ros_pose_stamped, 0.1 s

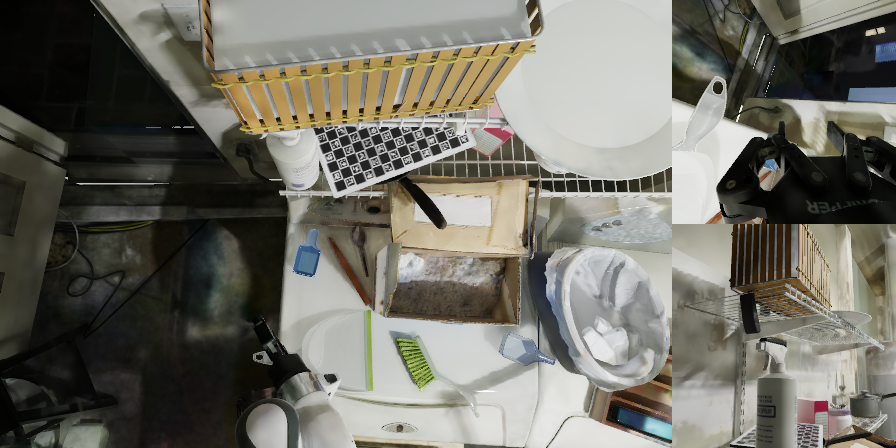R 408 238 202, 60 53 -60, 53 30 79, 62. Camera 486 82 1202, 16 1 -99, 6 -100 0
pose: {position: {x: 0.4079, y: 0.2385, z: 0.2018}, orientation: {x: 0.420, y: 0.790, z: 0.419, w: 0.156}}
gripper: {position: 0.0616}

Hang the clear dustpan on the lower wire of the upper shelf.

pose: {position: {x: 0.3743, y: 0.2271, z: 0.1832}, orientation: {x: 0.494, y: 0.758, z: 0.394, w: 0.163}}
gripper: {position: 0.0617}
